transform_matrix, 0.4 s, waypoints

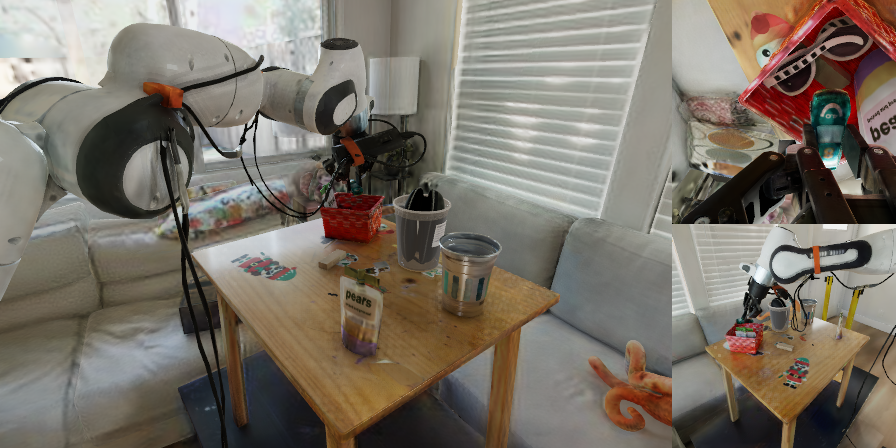R 808 180 135, 38 25 -89, -86 46 -23, 26. Camera 142 -454 402, 64 67 -38, 72 -70 -2
matrix: -0.350 -0.857 0.377 0.808 -0.851 0.459 0.254 0.180 -0.391 -0.232 -0.891 0.135; gripper: 0.026

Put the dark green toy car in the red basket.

matrix: -0.353 -0.860 0.367 0.817 -0.848 0.461 0.263 0.179 -0.395 -0.219 -0.892 0.138; gripper: 0.000
